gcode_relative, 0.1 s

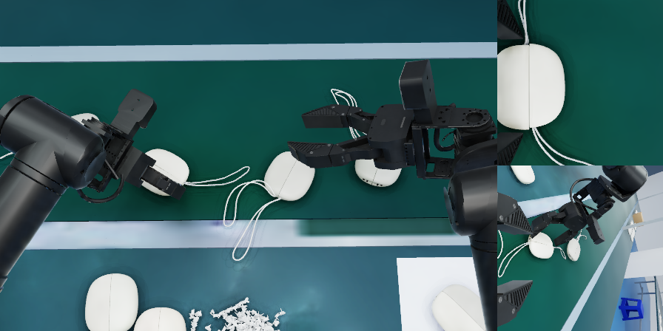R 542 -90 210, 32 85 -42, 90 -41 -15, 60. L 574 171 12, 28 -19 -94, -56 -83 0, 108. Camera 111 -6 861, 50 0 -87, -1 -100 0

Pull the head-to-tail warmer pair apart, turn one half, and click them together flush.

T1 G91 G1 X0.0 Y0.0 Z0.0 A0.0 B0.0 C0.0 S59.7
T2 G91 G1 X1.1 Y2.2 Z-1.8 A0.3 B-0.1 C0.1 S107.8
